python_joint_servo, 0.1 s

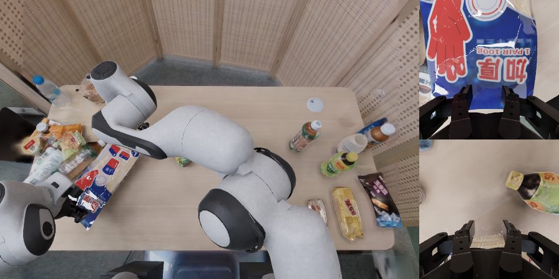R joints 21 55 31 -68 -26 116 38, 570 250 101, -2 1 -100, -51 -86 0, 40. L joints 14 -19 22 -172 11 155 13, 270 408 99, 4 -3 -100, -54 -84 0, 40. Camera 198 -21 892, 38 -1 -92, 1 -100 1
right.servo_j([0.373, 0.960, 0.533, -1.187, -0.456, 2.021, 0.663])
right.gripper.move(0.040)
left.servo_j([0.246, -0.339, 0.382, -3.010, 0.185, 2.702, 0.230])
left.gripper.move(0.040)

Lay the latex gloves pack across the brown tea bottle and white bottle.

right.servo_j([0.408, 0.964, 0.545, -1.125, -0.427, 1.958, 0.704])
left.servo_j([0.253, -0.369, 0.404, -2.935, 0.187, 2.598, 0.299])
